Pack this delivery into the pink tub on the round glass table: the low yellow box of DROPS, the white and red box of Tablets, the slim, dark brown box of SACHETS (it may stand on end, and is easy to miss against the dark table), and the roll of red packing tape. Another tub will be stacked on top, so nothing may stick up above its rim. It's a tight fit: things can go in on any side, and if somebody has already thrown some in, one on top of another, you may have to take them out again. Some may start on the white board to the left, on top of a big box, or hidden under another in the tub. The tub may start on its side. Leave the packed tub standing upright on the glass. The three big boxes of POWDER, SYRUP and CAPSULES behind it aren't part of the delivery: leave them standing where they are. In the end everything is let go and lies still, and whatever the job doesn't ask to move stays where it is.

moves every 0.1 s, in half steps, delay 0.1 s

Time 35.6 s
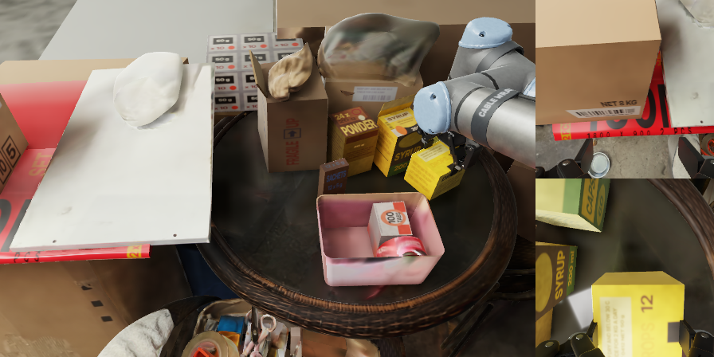C547 R591669426499600501550501414076 L367600349497587549600503500088

R380398417500534500490
R351452398500544500490
R334490385500548500490
R327516377501552498490
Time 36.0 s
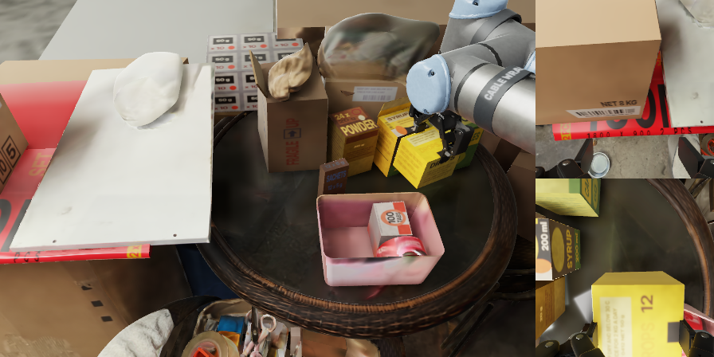C547 R576658416499600500537501407076 L367600349497587549600503500088

R323528377501552498490
R327532380501550498490
R334532385502548501490
R362526404502540501490
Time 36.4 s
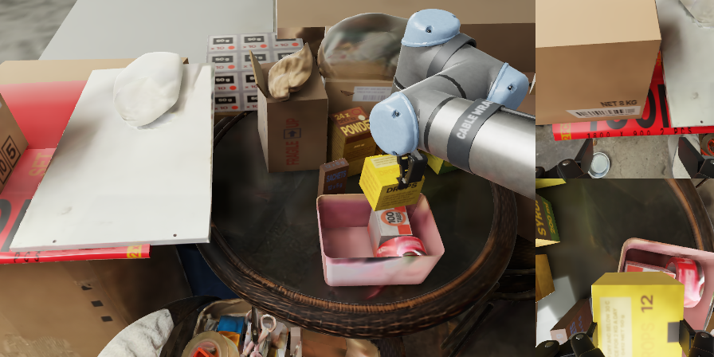C547 R555662402500600501516501401076 L367600349497587549600503500088

R389520421502532501490
R427512448500522500490
R454506468500514500490
R476502482500508500490
